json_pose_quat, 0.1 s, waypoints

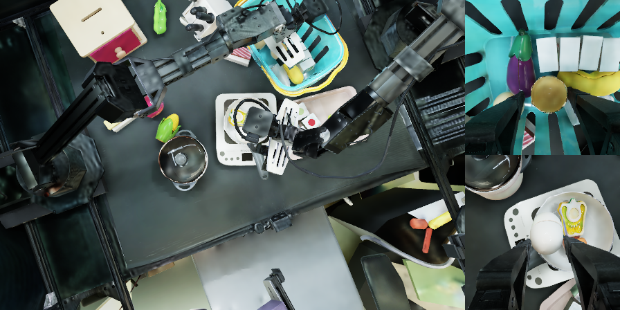R -101 -8 112, 34 51 -79, 80 -59 -4, 35. L 90 -151 50, 6 -23 -97, -98 -21 -1, 49. Camera -175 61 859, 7 -1 -100, -36 -93 -1
{"right": {"position": [-0.101, -0.008, 0.112], "rotation": [0.162, -0.847, -0.421, -0.281], "gripper": 0.035}, "left": {"position": [0.090, -0.151, 0.050], "rotation": [0.072, 0.772, -0.624, 0.096], "gripper": 0.049}}

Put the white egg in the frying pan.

{"right": {"position": [-0.093, -0.008, 0.088], "rotation": [0.153, -0.849, -0.420, -0.281], "gripper": 0.000}, "left": {"position": [0.090, -0.151, 0.081], "rotation": [0.075, 0.772, -0.623, 0.099]}}
